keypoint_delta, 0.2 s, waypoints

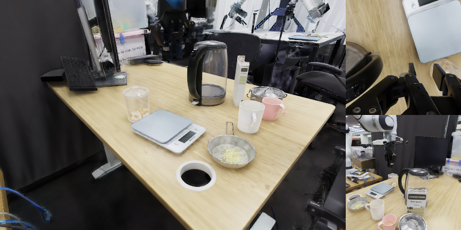R 1 118 583, 2 100 -2, -85 0 -53, 32. Camera 344, -1 49 87, 100 3 0

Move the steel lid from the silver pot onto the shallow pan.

R605488489507501484486500511
